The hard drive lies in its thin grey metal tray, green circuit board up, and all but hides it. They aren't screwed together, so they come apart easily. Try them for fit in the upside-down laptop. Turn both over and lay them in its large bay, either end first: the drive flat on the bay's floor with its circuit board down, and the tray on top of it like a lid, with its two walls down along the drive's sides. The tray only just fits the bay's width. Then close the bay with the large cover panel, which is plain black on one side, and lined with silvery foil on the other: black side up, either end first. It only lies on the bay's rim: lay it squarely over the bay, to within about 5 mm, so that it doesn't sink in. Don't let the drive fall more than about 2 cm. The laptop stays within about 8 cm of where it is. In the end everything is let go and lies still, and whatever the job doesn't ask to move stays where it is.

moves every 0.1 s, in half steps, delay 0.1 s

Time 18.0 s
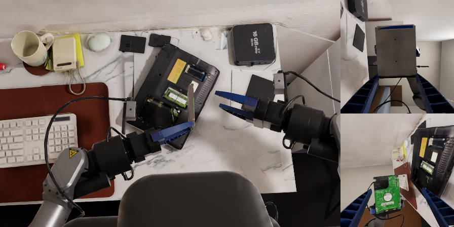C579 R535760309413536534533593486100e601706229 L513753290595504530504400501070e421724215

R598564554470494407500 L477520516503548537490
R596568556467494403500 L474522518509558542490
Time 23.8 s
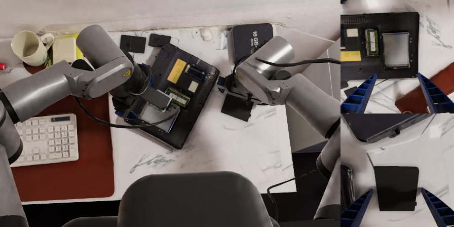C579 R550799318500600500594500467096e583697271 L482774310520597488454499411079e421685278

R498506498 L498494502
hold
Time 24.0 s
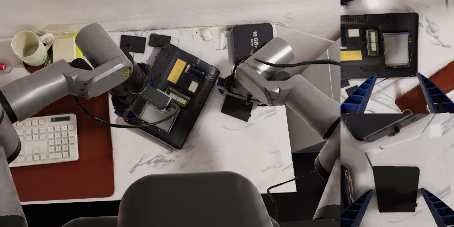C579 R550799318500600500594500467095e583698271 L482773310520597488454499411079e421685278

hold
hold
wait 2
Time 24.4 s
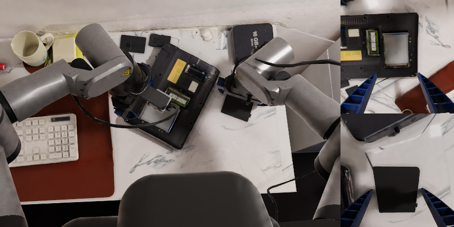C579 R550799318500600500594500467095e583698271 L482773311520597489454499411079e421685278

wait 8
R498502498500500500494
R498502498500500500494
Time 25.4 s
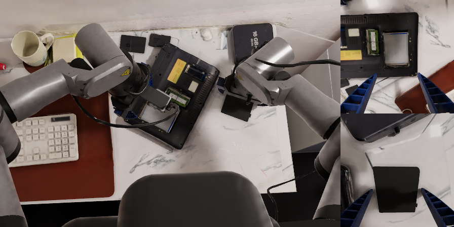C579 R550799318500600500594500467093e583698271 L482773311520597489454499411079e421685278

R498502498500500500488
R501500496500500500488
